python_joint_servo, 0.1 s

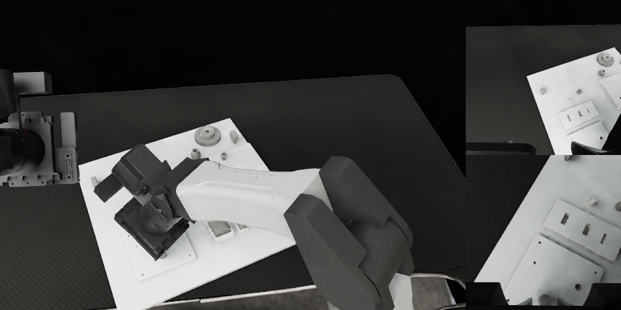R joints 49 118 89 -31 0 -1, 309 105 38, 33 38 -87, 76 -64 1, 31. L joints 1 73 71 -41 1 1, 341 255 213, 74 0 -68, -1 -100 0, 74. Camera -114 1 711, 69 -4 -72, -6 -100 0
right.servo_j([0.859, 2.059, 1.547, -0.537, -0.002, -0.015])
right.gripper.move(0.031)
left.servo_j([0.016, 1.278, 1.245, -0.709, 0.010, 0.018])
left.gripper.move(0.074)

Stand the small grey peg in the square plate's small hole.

right.servo_j([0.859, 1.992, 1.547, -0.564, -0.006, -0.012])
right.gripper.move(0.032)
